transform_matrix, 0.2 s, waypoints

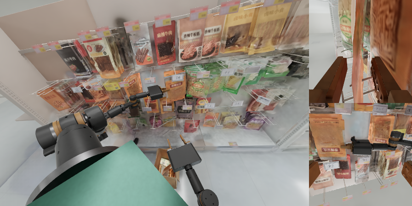R 378 270 799, 46 89 5, -89 46 -1, 72. L 626 543 909, 87 -49 -3, 49 87 0, 20. Base. Head 49 43. Camera 126 39 1356, 45 64 -62, 73 -66 -16
right matrix: 0.027 -0.890 0.455 0.378 0.040 0.456 0.889 0.270 -0.999 -0.006 0.048 0.799; gripper: 0.072
left matrix: -0.020 0.486 0.874 0.626 0.016 0.874 -0.486 0.543 -1.000 0.005 -0.025 0.909; gripper: 0.020
base: 0.000 0.000 0.000
head: 0.851 0.751

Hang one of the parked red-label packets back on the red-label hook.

right matrix: 0.031 -0.892 0.452 0.378 0.038 0.452 0.891 0.270 -0.999 -0.010 0.048 0.799
left matrix: -0.016 0.486 0.874 0.616 0.018 0.874 -0.486 0.549 -1.000 0.008 -0.023 0.910
base: 0.000 0.000 -0.001
head: 0.846 0.752
